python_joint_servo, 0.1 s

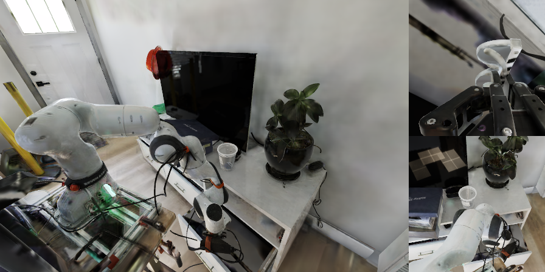R joints -48 98 -6 -75 74 164 -141, 232 -384 238, 11 12 -99, -35 93 7, 9. Camera -178 -633 1227, 72 44 -53, 48 -88 -8
arm.servo_j([-0.840, 1.709, -0.105, -1.317, 1.298, 2.858, -2.455])
arm.gripper.move(0.009)

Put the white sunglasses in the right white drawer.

arm.servo_j([-0.839, 1.709, -0.106, -1.317, 1.299, 2.858, -2.452])
arm.gripper.move(0.000)
